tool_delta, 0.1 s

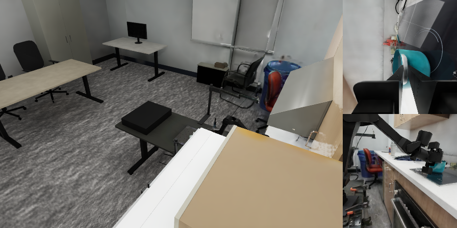R 864 1191 1230, 89 30 -35, -31 95 2, 6. Camera 1473, 0 55 84, 100 0 0

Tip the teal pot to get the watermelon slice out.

R502474491505500499494
